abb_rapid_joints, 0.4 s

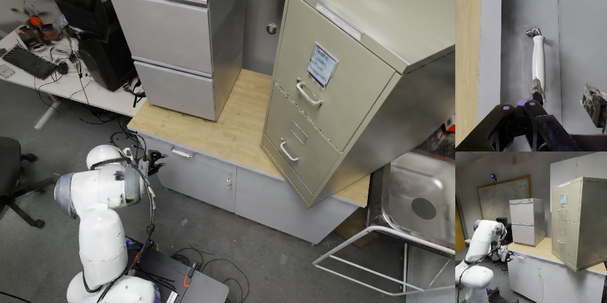R joints 17 32 23 -123 -101 117 40, 571 244 -49, 76 -41 -50, -56 -1 -83, 40. Camera 88 -346 1102, 49 23 -84, 42 -91 -1
MoveAbsJ [16.7,32.0,22.7,-122.9,-101.2,116.9,39.9], vmax, fine, tool0;
g_MoveTo 39.8;

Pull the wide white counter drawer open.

MoveAbsJ [17.7,33.6,22.0,-121.1,-103.2,115.5,40.1], vmax, fine, tool0;
g_MoveTo 40.4;
